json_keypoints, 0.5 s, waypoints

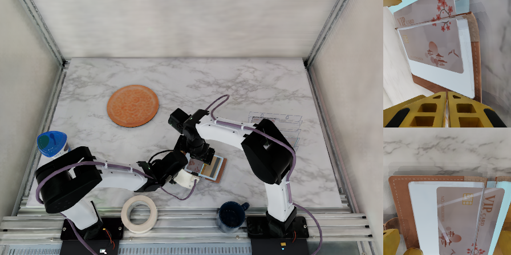R 247 -27 26, 0 3 -100, -36 -93 -3, 86. L 230 19 18, 59 -35 -73, -60 43 -68, 0. Camera -164 -6 944, 51 -2 -86, -1 -100 1
{"right": {"points": [247.6, -31.4, 145.8, 266.2, 22.3, 27.5, 228.5, -76.9, 24.2]}, "left": {"points": [159.6, 60.7, 105.6, 223.9, 23.4, 10.9, 235.8, 14.9, 24.4]}}

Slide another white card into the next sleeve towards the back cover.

{"right": {"points": [250.9, -28.5, 134.6, 267.5, 23.3, 15.1, 229.5, -76.0, 14.1]}, "left": {"points": [157.1, 60.4, 93.8, 217.1, 24.8, -4.3, 229.4, 15.6, 8.6]}}
